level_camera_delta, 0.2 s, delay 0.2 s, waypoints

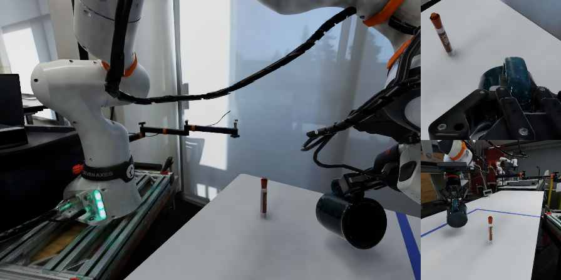R 303 247 432, -15 70 69, 98 1 21, 25. Camera 399, 0 30 96, 100 0 0

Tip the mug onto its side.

R517507494528505505475
